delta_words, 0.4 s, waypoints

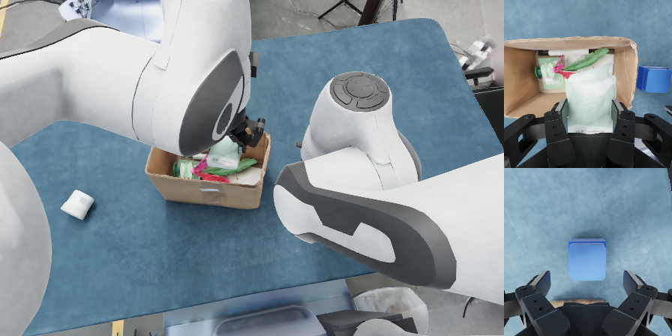R 131 640 229, 0 100 -1, -20 -1 -98, 85. L -43 520 264, 0 100 0, 99 1 -16, 49. Camera 758, 1 92 39, 100 -1 0

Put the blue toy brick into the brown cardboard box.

R down 52 tipaway 0 open 1 L left 3 down 70 away 11 ccw 1 close 40
